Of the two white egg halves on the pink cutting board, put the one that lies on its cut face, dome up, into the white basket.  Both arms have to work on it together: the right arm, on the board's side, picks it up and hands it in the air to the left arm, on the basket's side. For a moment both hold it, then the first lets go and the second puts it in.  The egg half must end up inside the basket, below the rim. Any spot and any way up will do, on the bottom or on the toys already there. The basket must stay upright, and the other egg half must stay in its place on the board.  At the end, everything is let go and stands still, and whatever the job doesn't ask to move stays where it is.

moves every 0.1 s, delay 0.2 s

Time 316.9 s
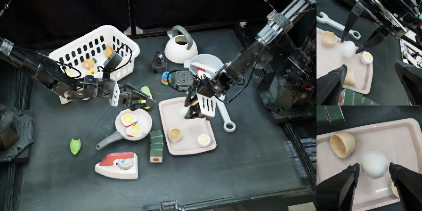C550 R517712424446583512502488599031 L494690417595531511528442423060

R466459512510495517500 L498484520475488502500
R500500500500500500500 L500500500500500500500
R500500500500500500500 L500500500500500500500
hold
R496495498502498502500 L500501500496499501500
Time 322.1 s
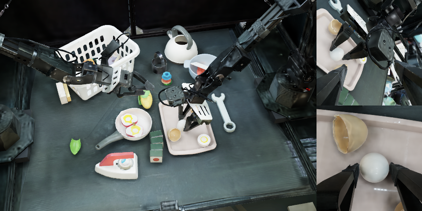C550 R517730423460591487470500595036 L492687423591539512540422451060

R502502500
R502502500
R502502500
R502502500
R502502500
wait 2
R500493500 L498499500
R500486500 L496499501499499500500
R498470501502502504490 L491499501497498500500
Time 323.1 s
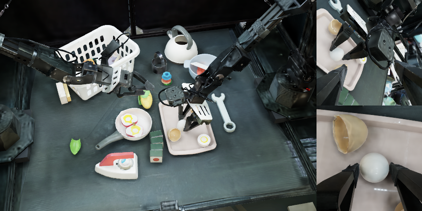C550 R517730423460591487470500595036 L492687423591539512539422451060

R492454501503504510490 L487499501495497501500
R484440502506505518490 L486498503493496501500
R480435502509505523490 L487499505491495502500
R475436505511505525490 L493500508491494502500
R470437508512505526490 L499502511491494503500
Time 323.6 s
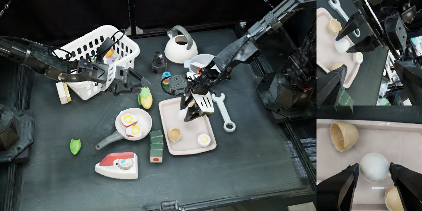C550 R516718426452588496480493598036 L489684423592538512540419457060

R467445510511504524490 L505502511492495502500
R467451509510504522490 L510500511494495502500
R470460506508503518490 L510502509496496501500
R474468503506502515490 L509503507497497501500
R481477500504500510490 L507502506
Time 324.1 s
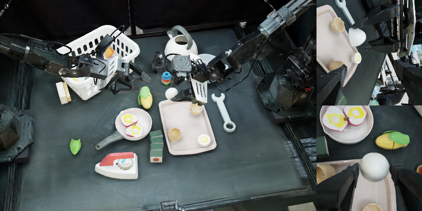C550 R506699432429569516496474596036 L490683426590542514544416469060

R487482498502500507490 L505502506
R491486496500500505490 L503502506
R492488496499500504490 L502503505
R493489494499499504490 L501503504
R494489495499499503490 L501503503
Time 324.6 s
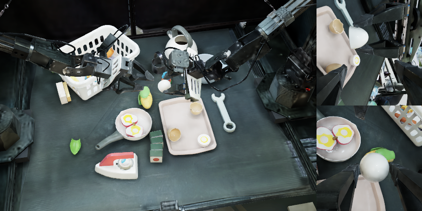C550 R501694434424562521501469595036 L492683426590542514544416470060

R495489495499499503490 L501502504
R495490495499499503490 L501502503
R496490496 L500501502
R497493496
R499495497
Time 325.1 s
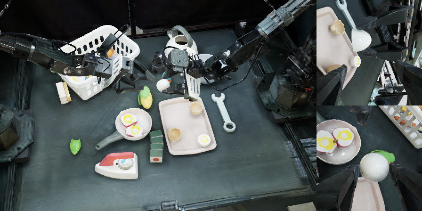C550 R500693433423560521501469595036 L492684427589543515545416471060

R500497499
R500498500
hold
hold
hold
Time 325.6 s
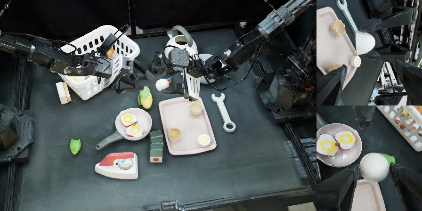C550 R500692433422559520501469595036 L492684427589543515545416471060

hold
L507504504499500500493
L514509507499500501493
L525513511500500500495
L532515511
L530513508
L525510505
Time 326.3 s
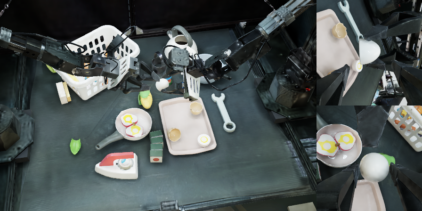C550 R500691433422559520501469595036 L498688430589544515546416472053

L517505502
L511502501
L506499499500500499467
L503497500500500499467
L502497499500500499479
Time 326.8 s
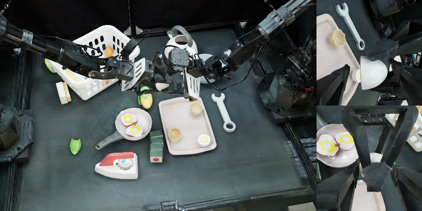C550 R500691433422559520501469595036 L506692432589544515546416472047

L500499499500500500493
L500499499500500500493
L500499499500500500494
L500498498500501499504
L500498498500501499490
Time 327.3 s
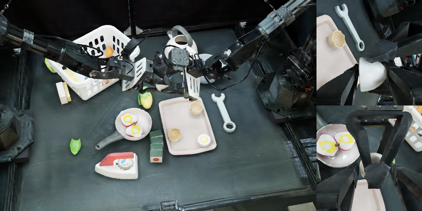C550 R500691433422559520501469595036 L507692432589544515546416472026

hold
L500498499500500499504
R500500500500500500518
R500500500500500500518 L501498499
R500501500500500500514
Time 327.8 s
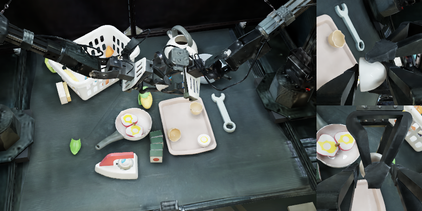C550 R500691433422559520501469595038 L507692432589543515546416472026

hold
L499502499
hold
hold
hold
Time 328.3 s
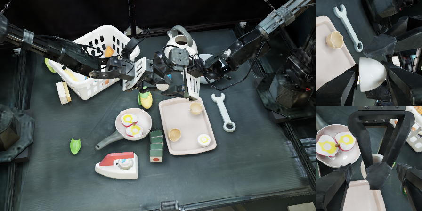C550 R500691433422559520501469595053 L507691432589543515545415472026

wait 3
R509495499 L495499500501500504500
R516490497 L491496500501500506500
R530483495 L478491507502499511500
R538481494 L468487514504498515500
R539485496 L456487528504494519500
R537491498 L448487541504490521500
R529497500 L446488550503487521500
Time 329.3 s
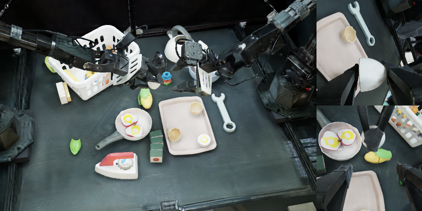C550 R509684431421558520502470595053 L498690433581556517558425469026

R522500501 L447489553502485519500
R512502501 L448493554500485519500
R507504501 L449494554499484519500
R503505500502499498500 L449497554497483520500
R502505500 L449498553496482521500
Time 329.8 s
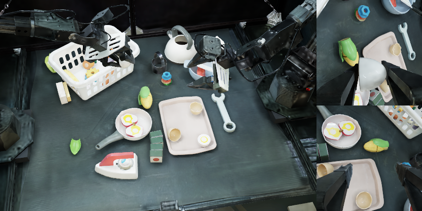C550 R518681431421558519502471596053 L475687453556577531583448480026

R502505500 L449502553493482523500
R501504499 L449507553491482524500
R502505499 L455510546490484522500
R501504499 L462510538490486520500
R501503500 L472510527491490516500
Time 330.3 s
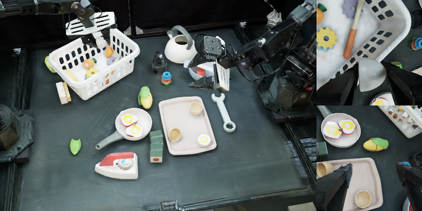C550 R518681431421559520502470595053 L454688474519593532597478505026

L479509520492492513500
L487506514495495509500
L491504510497496506500
L495502507499497503500
L497501506
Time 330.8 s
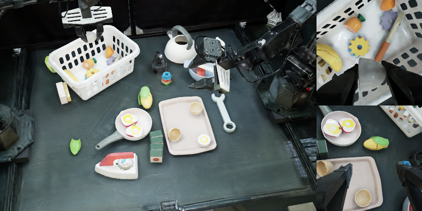C550 R519682431422559520501469595053 L444691482497597522598499517026

L498500505
L498500505
L497501505
L498500505
L499500503
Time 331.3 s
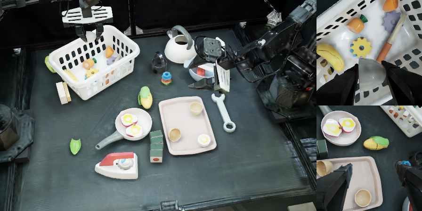C550 R519682431422559520501469595053 L444691483495598521598501518026

hold
hold
hold
hold
hold
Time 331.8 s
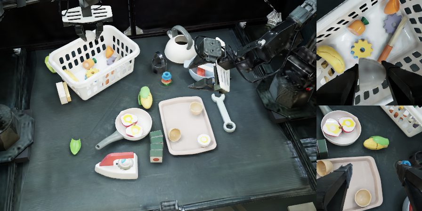C550 R519682431422559520501469595053 L444691484494597522598501519026

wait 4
L503510505
L505519511
L507539515
L507553516
L505563511
L501568506
L499558501
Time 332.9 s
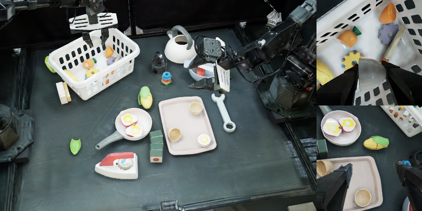C550 R519682431422559520501469595053 L447704490495597522598500520026

L498548499
L496531498
L496521497
L495511497
L495507496
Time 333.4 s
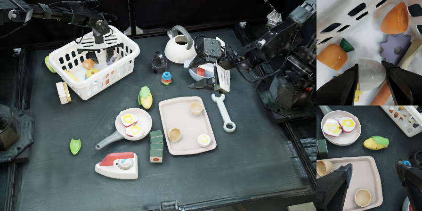C550 R519682431422559520501469595053 L448724492495597523598500520026

L495504496
L496504496
L495504496
L495504496
L497502497
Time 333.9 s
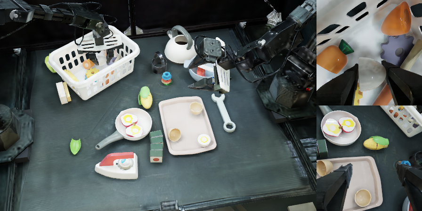C550 R519682431422559520501469595053 L448726492495597523598500520026

L498501499
hold
hold
hold
L501500499500500500515
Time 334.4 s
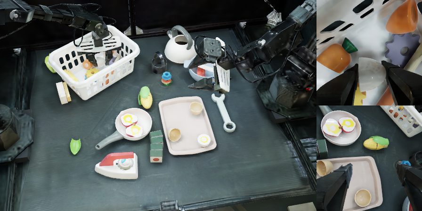C550 R519682431422559520501469595053 L447727491494597522598501520026

L500500499500500500515
L500499500500500499511
hold
hold
hold
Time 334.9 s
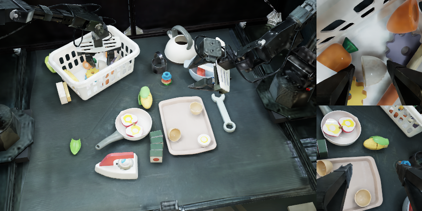C550 R519682431422559520501469595053 L447727491494597522598501520040

hold
L501490500
L500483499
L500465498
L501451498
L503438497
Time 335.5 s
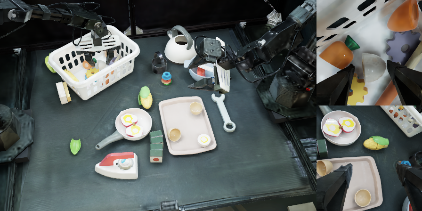C550 R519682431422559520501469595053 L446724490494598521598502520040

L503432496
L504442495
L504453495
L505469497
L506479498
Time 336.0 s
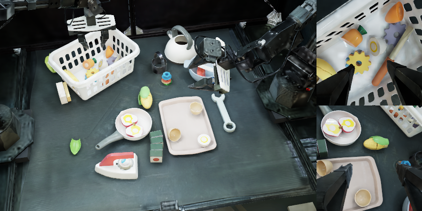C550 R519682431422559520501469595053 L444702488494598520598502521040

L506488499
L506492499
L507493500
L507494500
L507495500
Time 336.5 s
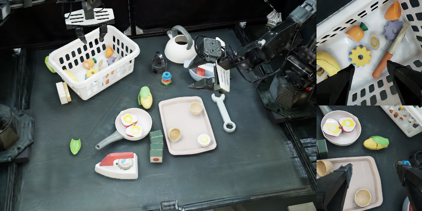C550 R519682431422559520501469595053 L444696488493598520598502522040

L506494500
L506496499
L503497500
L501498501
hold
hold
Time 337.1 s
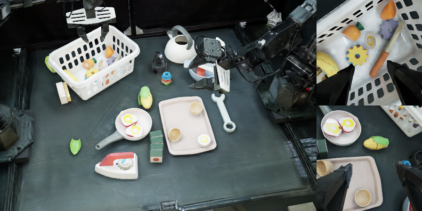C550 R519682431422559520501469595053 L446695487495598521598501520040

hold
hold
hold
hold
hold
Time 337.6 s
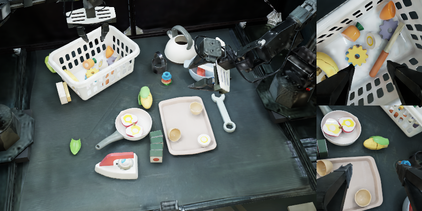C550 R519682431422559520501469595053 L446695487495598521598501520040

hold
hold
hold
hold
hold
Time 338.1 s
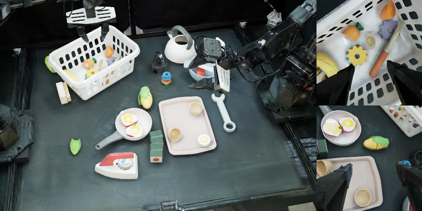C550 R519682431422559520501469595053 L446695488495598521598501520040

hold
hold
hold
hold
hold
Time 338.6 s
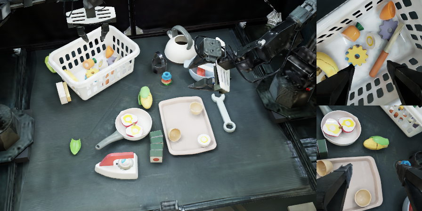C550 R519682431422559520501469595053 L446695488495598521598501520040

done
